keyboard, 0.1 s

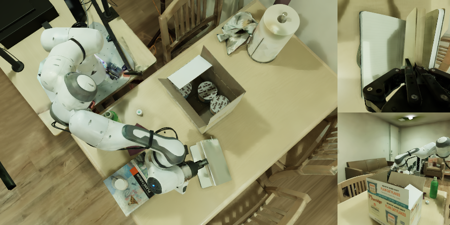R 175 1297 148, 67 66 34, 62 -75 24, 4. Camera 1401, 0 96 28, 100 0 0

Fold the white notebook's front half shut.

> a1 f2 x2
